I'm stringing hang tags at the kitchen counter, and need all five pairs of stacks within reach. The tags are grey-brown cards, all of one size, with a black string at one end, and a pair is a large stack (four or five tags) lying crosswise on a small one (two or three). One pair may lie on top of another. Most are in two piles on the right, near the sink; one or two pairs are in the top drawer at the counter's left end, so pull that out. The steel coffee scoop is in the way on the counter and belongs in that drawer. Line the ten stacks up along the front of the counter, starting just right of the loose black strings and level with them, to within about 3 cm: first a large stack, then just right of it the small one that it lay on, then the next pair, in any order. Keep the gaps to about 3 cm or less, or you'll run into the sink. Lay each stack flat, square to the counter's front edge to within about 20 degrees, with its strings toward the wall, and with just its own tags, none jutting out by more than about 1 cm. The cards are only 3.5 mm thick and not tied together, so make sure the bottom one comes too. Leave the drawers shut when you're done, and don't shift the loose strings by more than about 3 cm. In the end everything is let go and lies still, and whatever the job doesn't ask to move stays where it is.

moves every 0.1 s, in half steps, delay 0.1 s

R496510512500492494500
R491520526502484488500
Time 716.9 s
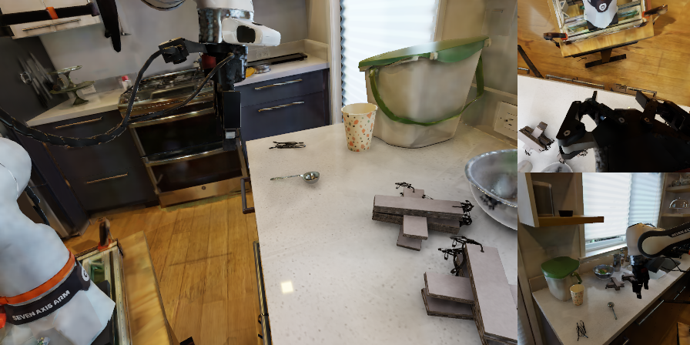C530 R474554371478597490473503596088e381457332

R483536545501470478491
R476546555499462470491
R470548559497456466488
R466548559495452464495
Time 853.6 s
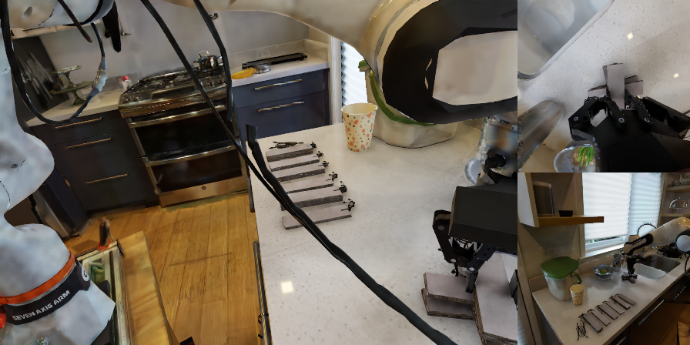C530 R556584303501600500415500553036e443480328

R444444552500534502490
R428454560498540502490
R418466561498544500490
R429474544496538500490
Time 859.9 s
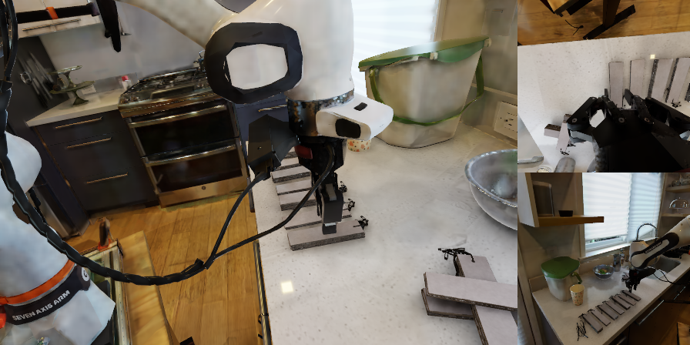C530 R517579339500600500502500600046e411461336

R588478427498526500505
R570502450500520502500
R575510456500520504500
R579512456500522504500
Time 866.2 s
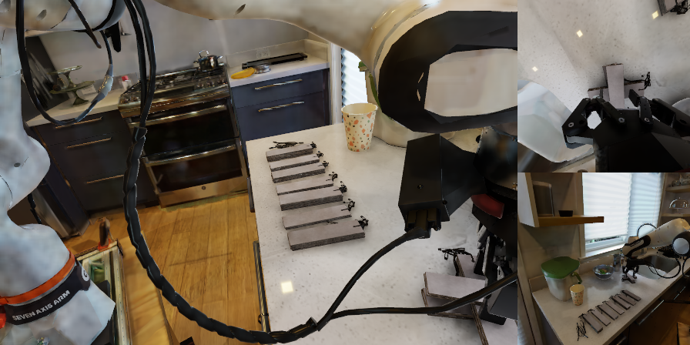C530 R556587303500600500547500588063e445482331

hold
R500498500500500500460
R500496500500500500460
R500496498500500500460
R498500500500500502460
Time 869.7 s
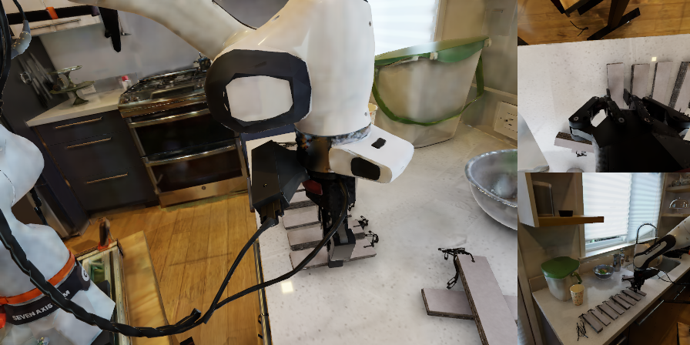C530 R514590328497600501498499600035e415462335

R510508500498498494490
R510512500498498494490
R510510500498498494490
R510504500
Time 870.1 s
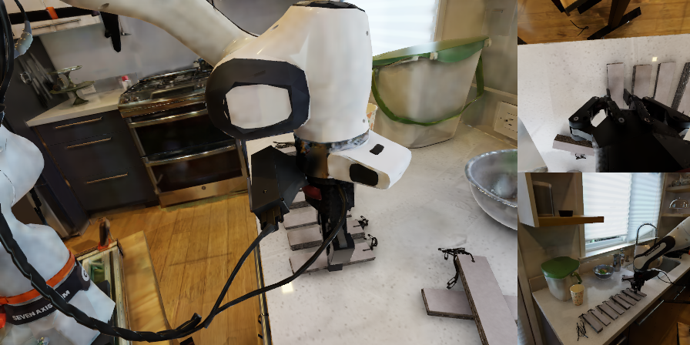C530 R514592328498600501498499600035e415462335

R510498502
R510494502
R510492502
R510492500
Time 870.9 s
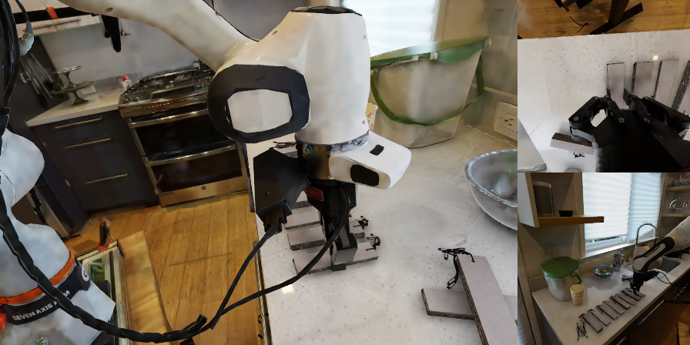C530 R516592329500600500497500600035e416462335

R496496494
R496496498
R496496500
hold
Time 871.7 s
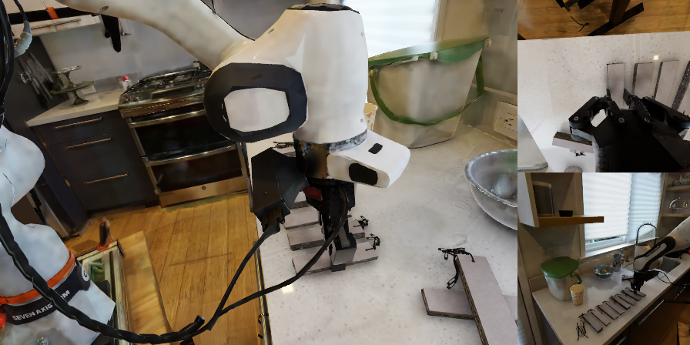C530 R515591328500600500497500600035e415462335

hold
R502502500500500502514
R502500500500500502509
R502500500500500502509
hold
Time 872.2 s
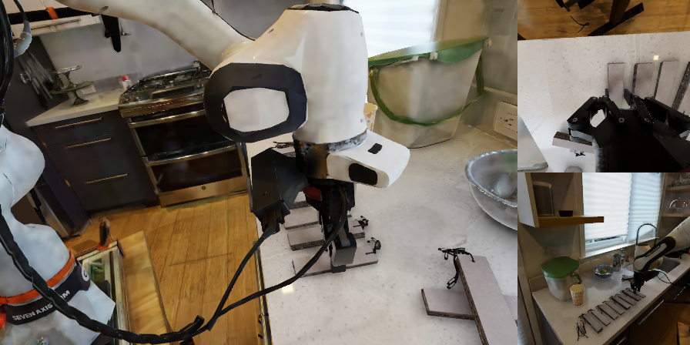C530 R515591328500600500497500600044e415462335

hold
hold
R502470500
R502440500
R522422489500486500500
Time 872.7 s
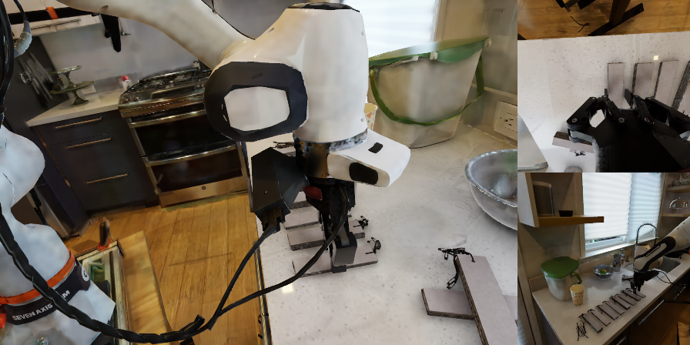C530 R516590328500600500496500600044e414462334

R537410477500472500500
R553432466500458500505
R563456456500448502505
R571480454500444502507
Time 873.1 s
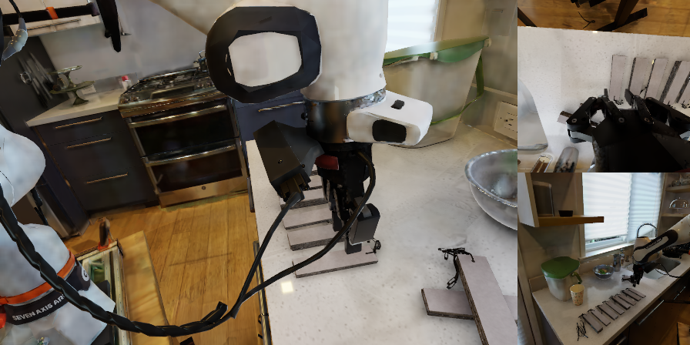C530 R522577325502600500480501598049e413461334

R579496454500442504500
R583504457500442504500
R587504459502442504500
R589504463502442504505
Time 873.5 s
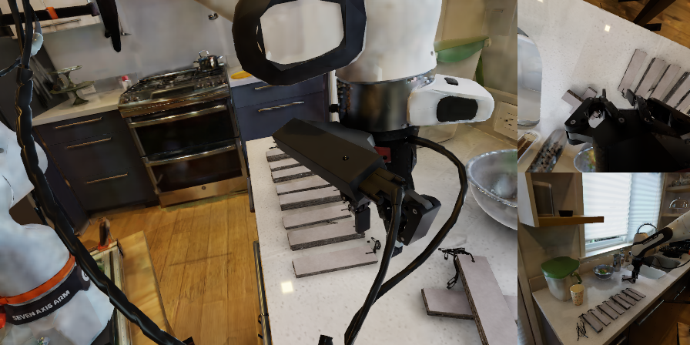C530 R531575318501600498453502588052e420464333

R591500463504442504505
R591500465504442504506
R589500469504444504500
R571502480504458504500
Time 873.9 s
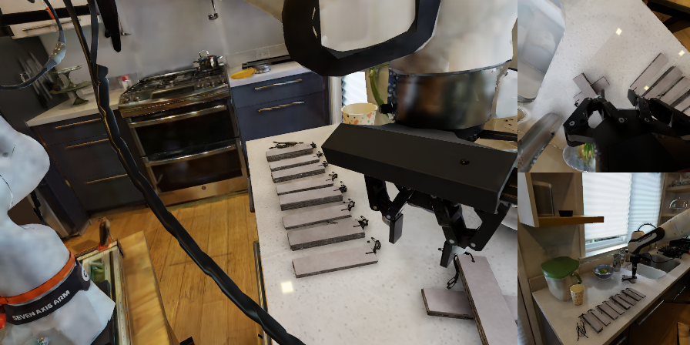C530 R542574311501600498430502571059e428469332

R564504486504464502500
R556504490506468502500
R552504492506470502500
R546504493506474502500
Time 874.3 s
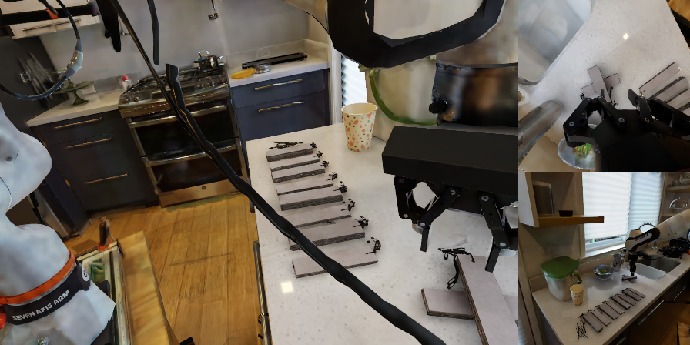C530 R548573307500600497419502558059e435473330

R540506497506478502500
R536506501506482502500
R532506503506484502500
R532506503506484500500
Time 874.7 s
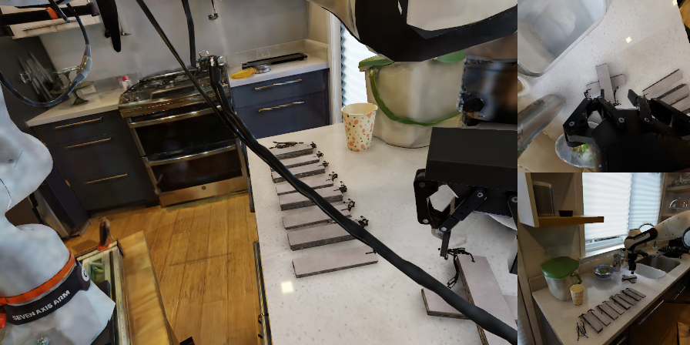C530 R552573305500600497414501551059e438475329

R532506501506484500500
R530506501506484500500
R524506503506488502500
R520508507506492502500
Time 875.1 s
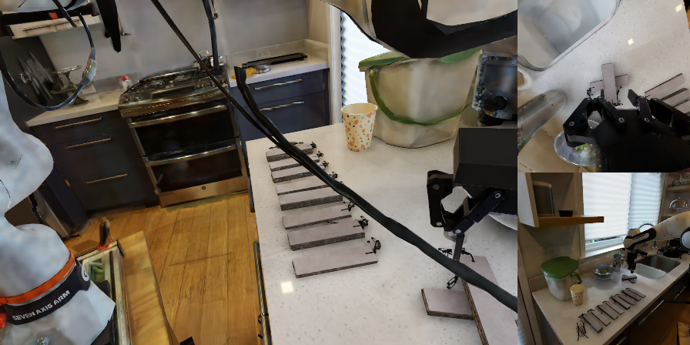C530 R554572304500600497411501545059e440477329

R516508509506496500500
R514508512506498500500
R512508512506498500500
R512508512506498500500
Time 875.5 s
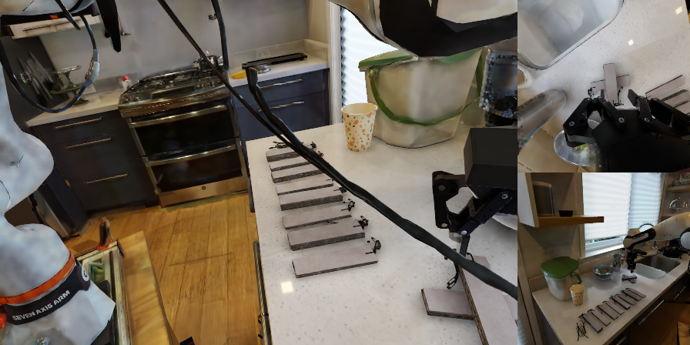C530 R555572304500600498410501544059e441478328

R510508508
R508506504
R504504502
hold
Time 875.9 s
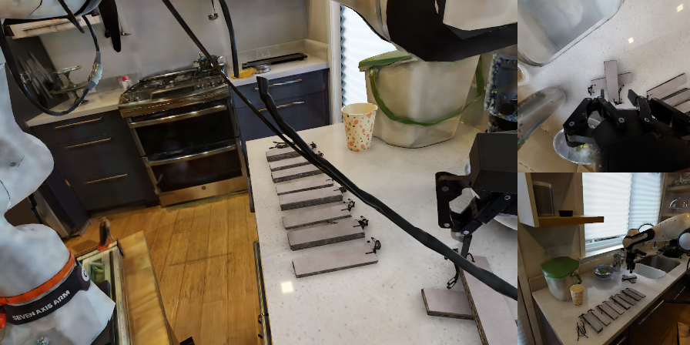C530 R557574305500600500410500544059e442479328

hold
R498496500
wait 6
R494522496
R492544490
R492562490
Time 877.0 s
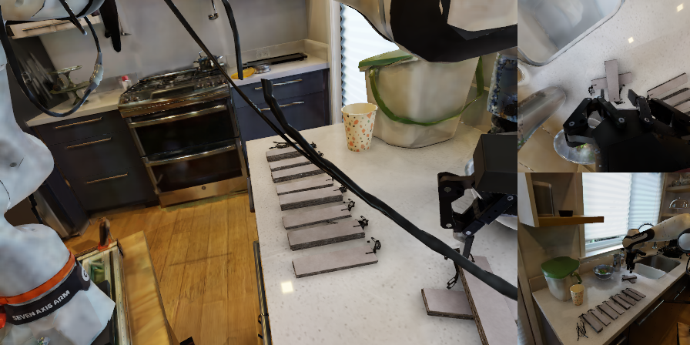C530 R556574305499600500410499544059e442480328

R496572490
R504568494
R506552496
R508542498
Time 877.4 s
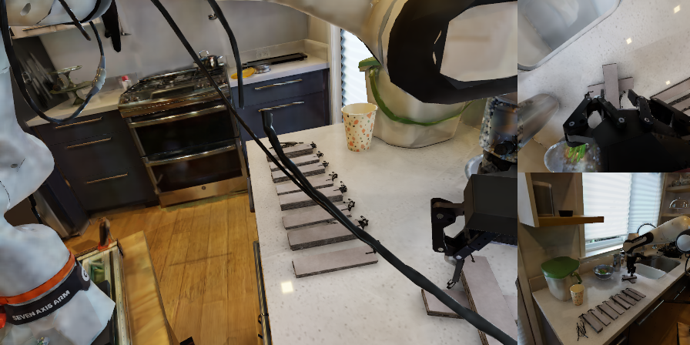C530 R555582304497600500410498544059e444481327

R508534500500498494500
R508530500500498494500
R508530500
R508530500
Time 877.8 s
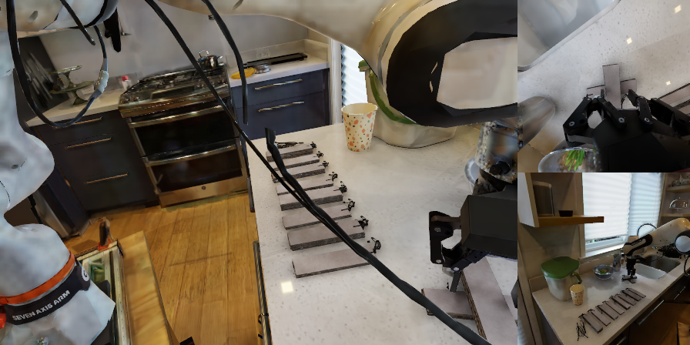C530 R555587304497600500410498543059e445482327

R508530500
R508530498
R508524498
R508518498
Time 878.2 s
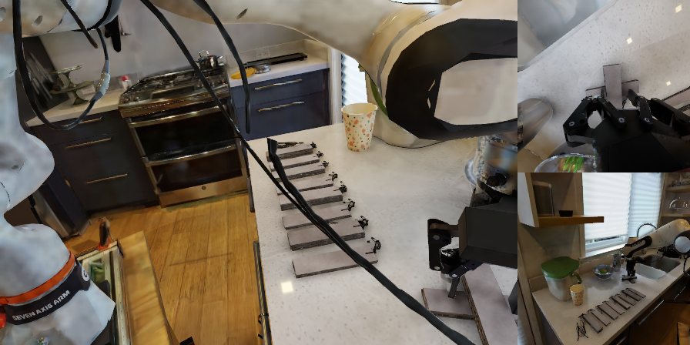C530 R555590304497600500410497543059e446483327

R508514500
R508510500
R504510500
R502506500
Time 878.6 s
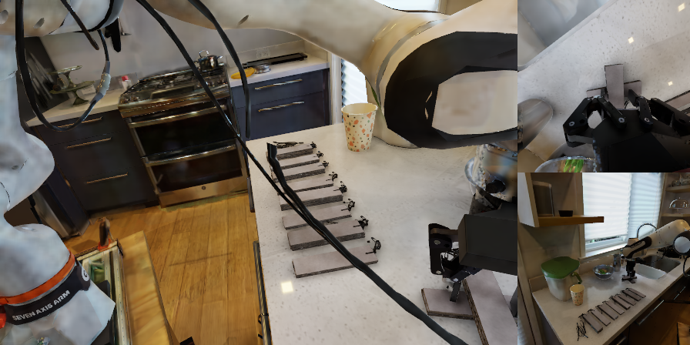C530 R556591304499600500410499543059e446483327

hold
hold
hold
R498500500500500500460
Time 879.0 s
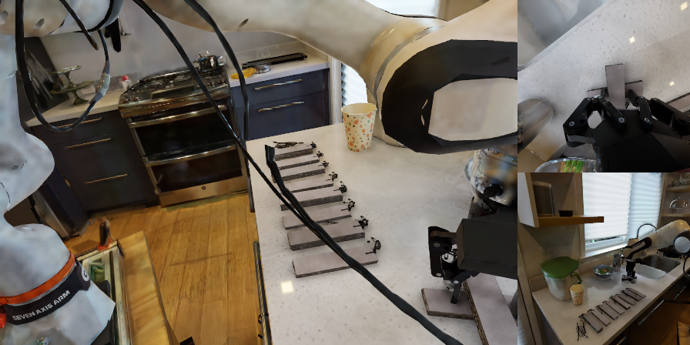C530 R556591304500600500410500543059e446483327

R498498500500500500460
R498500500500500500460
R496504500500500500460
R496506500500500502464
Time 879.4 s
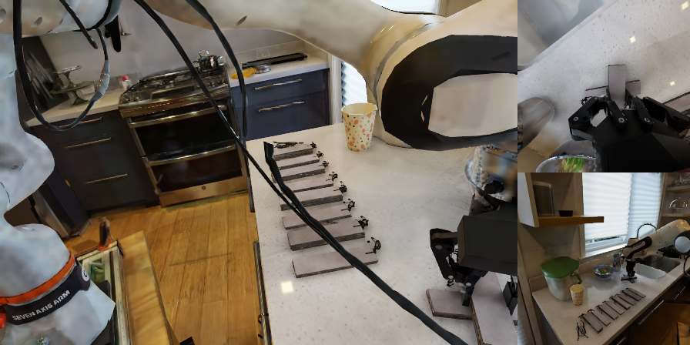C530 R556591304500600500410500543035e446483327

R496506500500500502466
R496506500500500502466
R496506500500500502466
R492480500500502502490
R488456502500506502490
R462440509500520502490
R436424516500536502490
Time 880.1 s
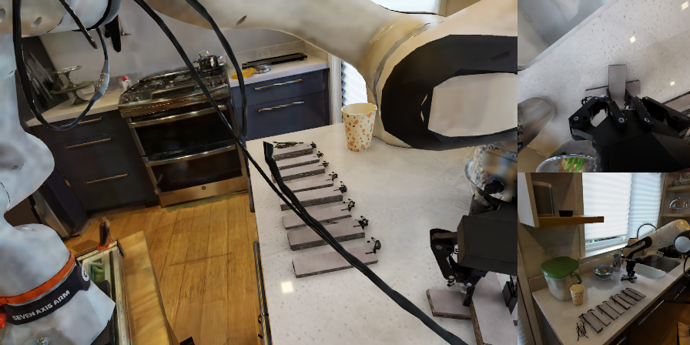C530 R556590304501600500410500544035e445482327

R423428520500548502490
R415436525498554502490
R417452525498556502490
R421464522498556500490
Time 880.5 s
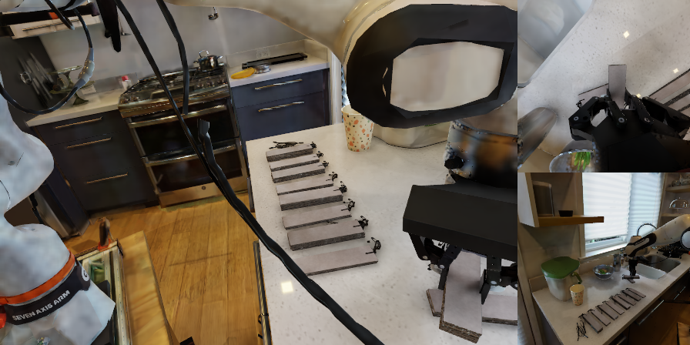C530 R546584306499600501423499563035e437475329

R427470518498556498490
R432472514496558498490
R434470514496558496490
R436468514496558496490
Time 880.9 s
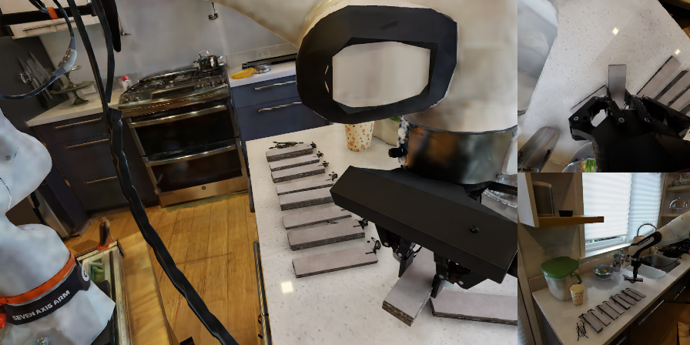C530 R537584309498600501439498579035e431470330

R436468514496558496490
R434468514496558496490
R436468512496556496490
R436468512494556496490
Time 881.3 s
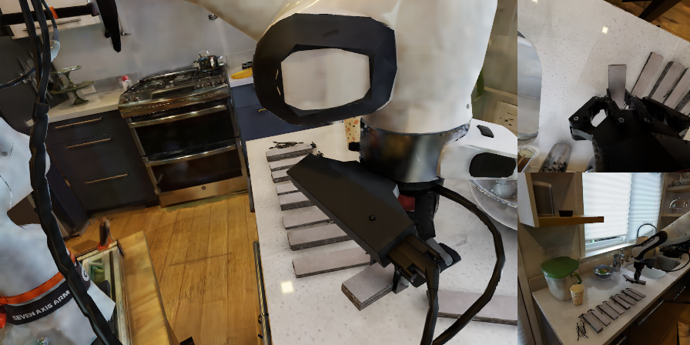C530 R528584312498600502463497593035e424466331

R438482510494554496490
R442494510494552496490
R458494505496538496490
R474504501496526496490
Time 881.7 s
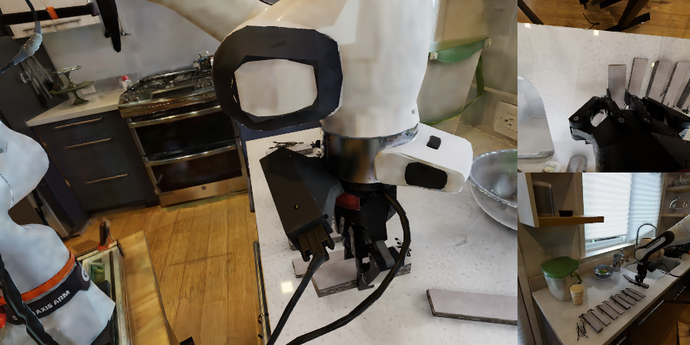C530 R520585314498600502487498599035e417463332

R490506494496516496490
R498508494494510496490
R504506494496508498490
R508504494496508498490
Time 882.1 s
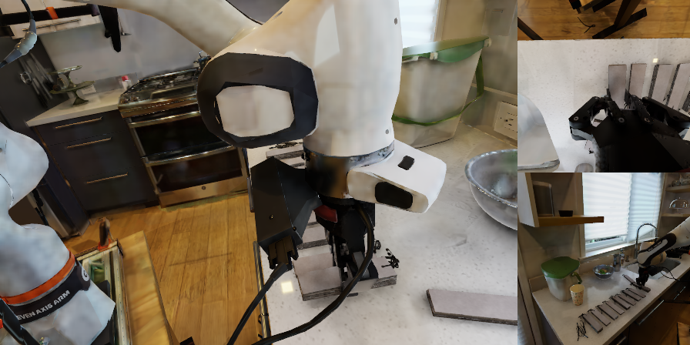C530 R516589315499600502494498600035e416462332

R512504494496506498490
R514498494496506496490
R516500494496506496490
R516500496496506498490
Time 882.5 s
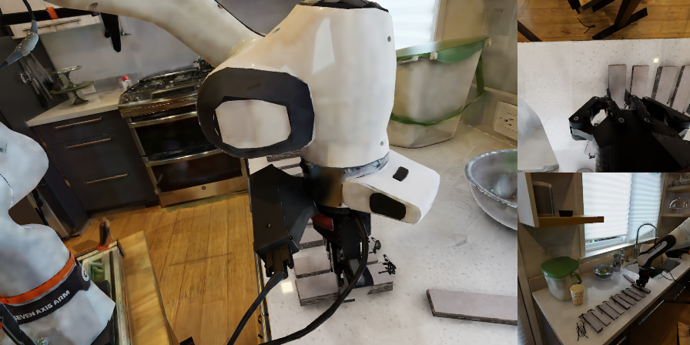C530 R515591314499600501495499600035e416463332

R516502496496506498490
R516498496496506498490
R516492496496504496490
R516490496498504498490
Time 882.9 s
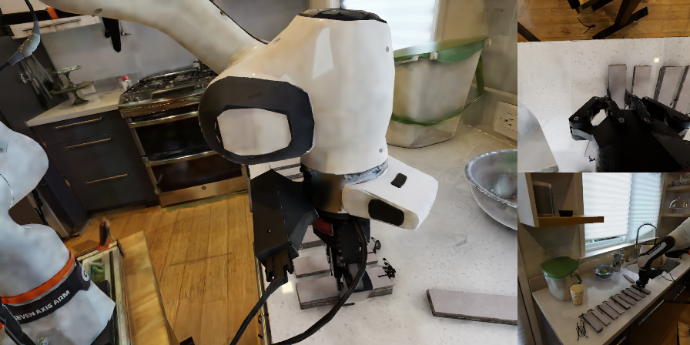C530 R515593314499600501495499600035e417463332

R516490496
R516490496
R516490496
R516490496
R514490496
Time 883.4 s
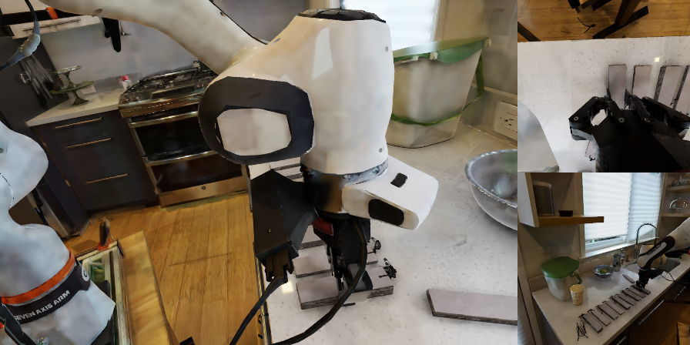C530 R516593314499600501496499600035e417463332

R512492498
R506496498
hold
hold
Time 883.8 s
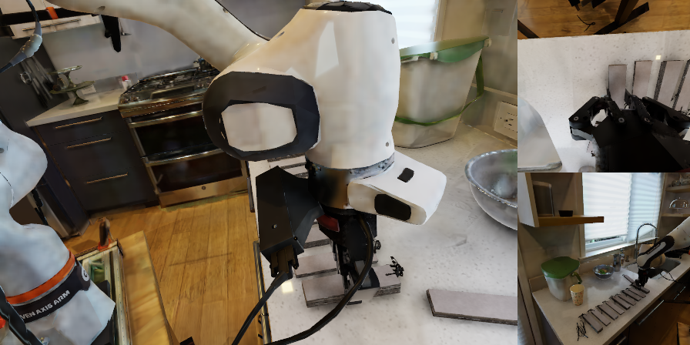C530 R517592314500600500497500600035e418463332

R496500500
R496498500
R496498500
R496498500
R496498500
R496498500
hold
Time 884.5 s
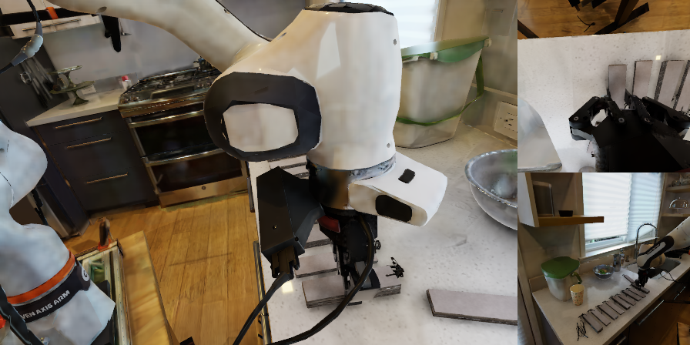C530 R517592314500600500497500600035e418463332

hold
hold
R498498500498500500514
R498498500498500498510
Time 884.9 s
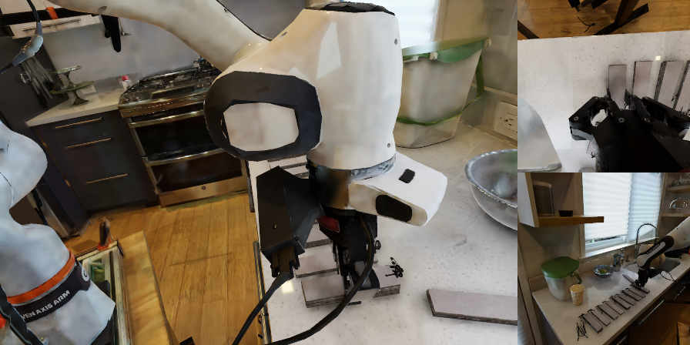C530 R517592314499600500497500600035e418463332

R498498500500500498510
hold
hold
hold
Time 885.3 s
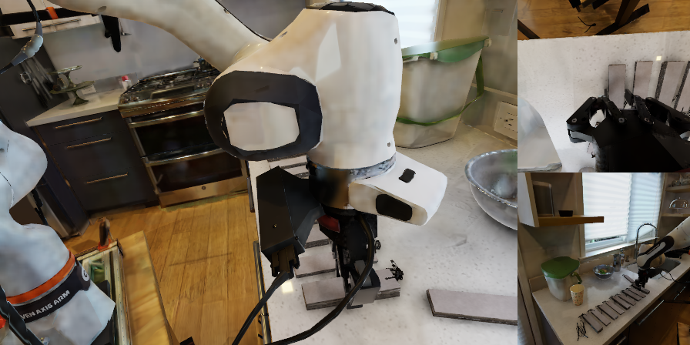C530 R517592314499600500497500600045e418463332

R500474502
R498452502
R522430495500508500500
R546414487500514502500
R571432478500522502507
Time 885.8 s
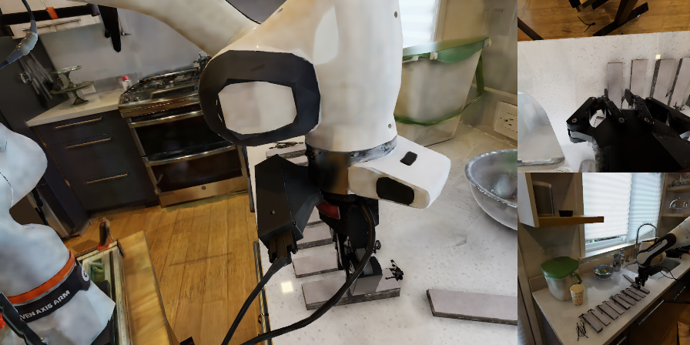C530 R519584314501600500499500600045e416462332

R589460471500526502507
R591490469498526504506
R599512471500526504505
R607522473502526506505
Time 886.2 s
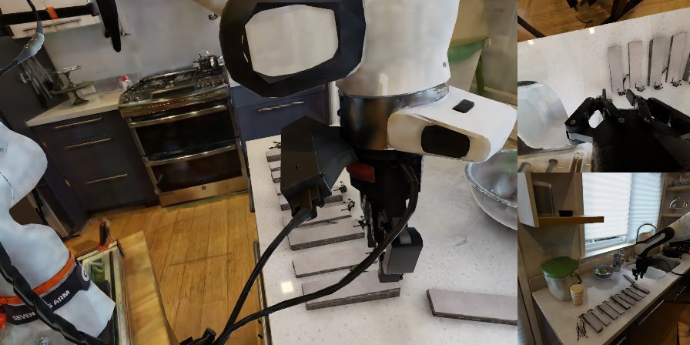C530 R530576310502600499512501599052e420464332

R605522475502526504505
R603520473502526504500
R595518475502524504500
R585516479504520504500
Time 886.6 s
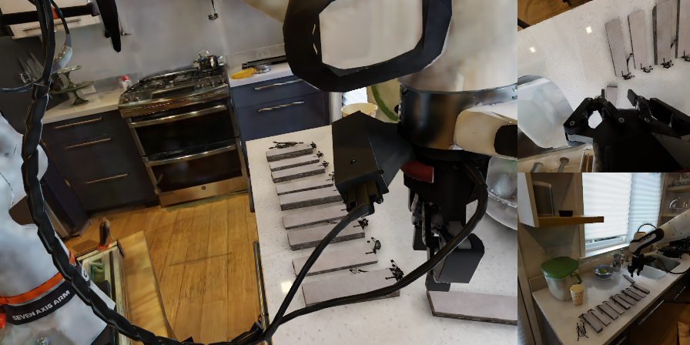C530 R542576306502600498524501597057e430470332

R576514484504518504500
R562514488504514504500
R552514490504512504507
R544516493504510504507
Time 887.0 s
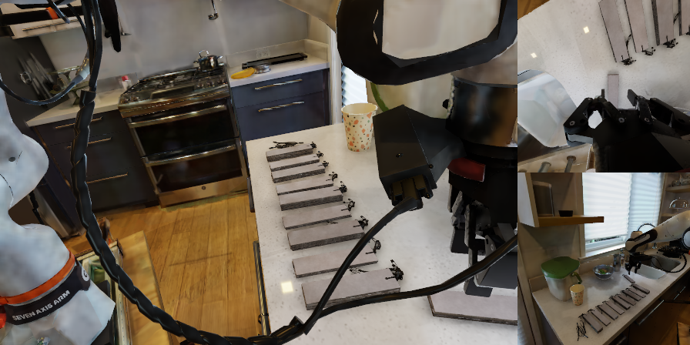C530 R550576304501600498531501595058e437475332

R540516495504508502505
R536516495504508502500
R534516495504506502500
R532516495504506502500
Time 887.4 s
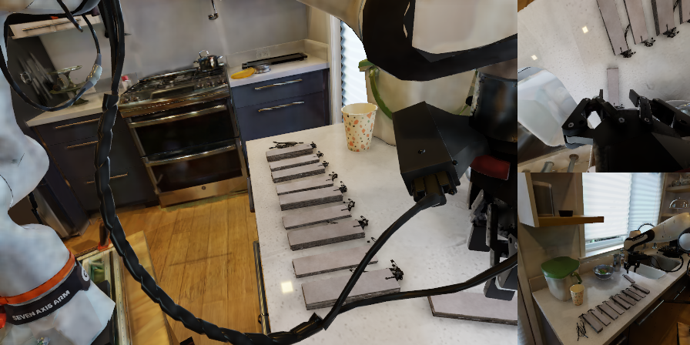C530 R554576303501600498534501594064e440477332

R530516495504506502500
R524518497504506504500
R518518499504504504500
R514518502
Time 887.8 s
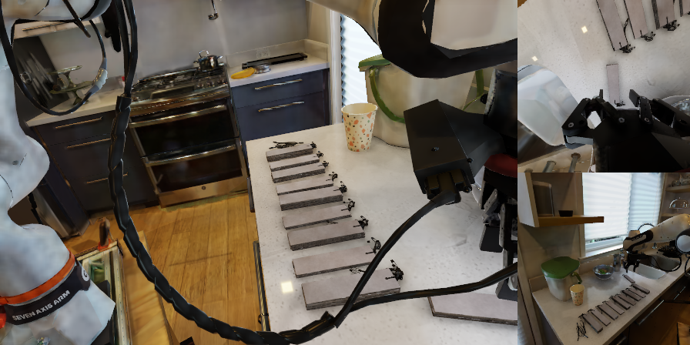C530 R556576302501600498536501593064e442479331

R512518502
R512516502
R510516502
R510516500
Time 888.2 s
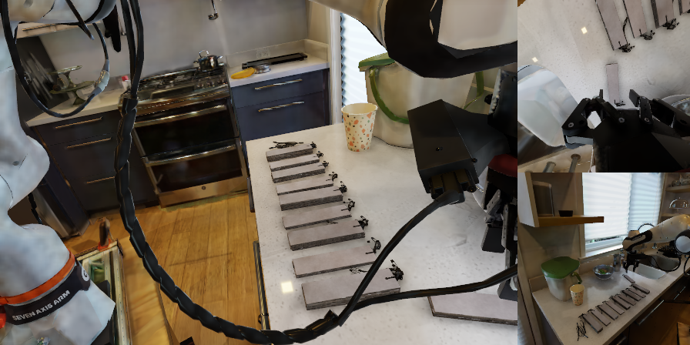C530 R557576302500600499537501593064e443480331

R508512500
R504506500
hold
hold
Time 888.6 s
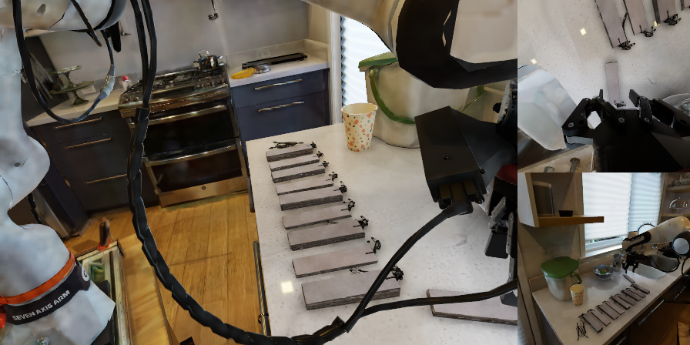C530 R558579302499600500538500593064e445482331

R498496502
R496496500
R496498500
R496498500
R496498502
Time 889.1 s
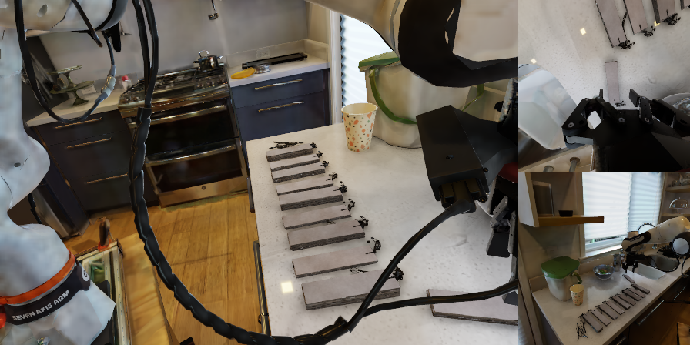C530 R558578302499600500537500593064e445482331

R496498502
R496498502
R496498502
R494524502
R494542502
R494552502
